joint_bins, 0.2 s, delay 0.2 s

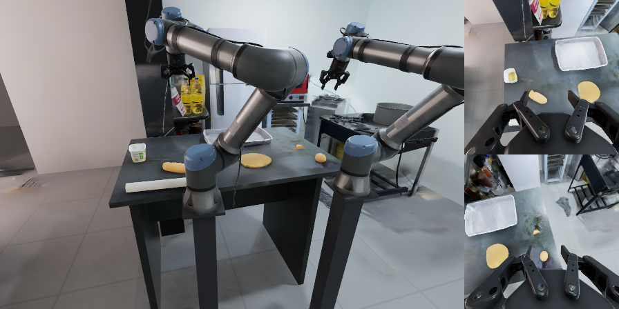R joints -72 -56 -115 -74 81 24, 383 -384 396, 44 -2 -90, -13 -99 -4, 66. L joints -44 -55 -110 -86 71 41, 375 396 428, 46 -1 -89, 0 -100 1, 88. Camera -791 354 573, 90 -16 -40, -18 -98 0

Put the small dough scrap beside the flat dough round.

128 103 124 141 130 165 191 128 128 128 128 128 128 255
